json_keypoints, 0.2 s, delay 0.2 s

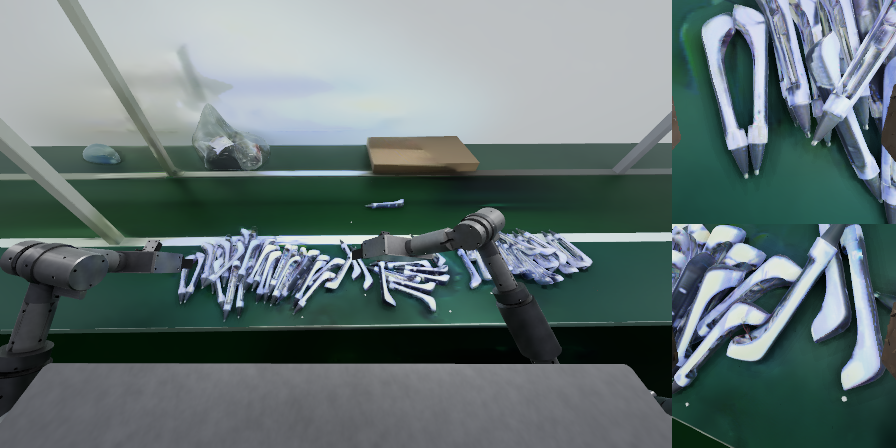R 465 -91 157, 40 48 -78, 22 -88 -43, 78. L 430 442 171, 53 2 -85, 0 -100 -2, 78. Base. Camera 84 1 695, 69 0 -73, 0 -100 0
{"right": {"points": [417.0, -148.7, 250.5, 454.8, -48.2, 177.8, 476.0, -134.3, 136.0]}, "left": {"points": [365.7, 440.1, 273.0, 429.5, 393.1, 170.4, 429.7, 491.1, 172.4]}, "base": [0.0, 0.0, 0.000]}

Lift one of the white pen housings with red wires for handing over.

{"right": {"points": [414.8, -72.3, 268.1, 442.4, 13.9, 175.4, 463.6, -77.8, 148.1]}, "base": [-0.2, 0.0, 0.000]}
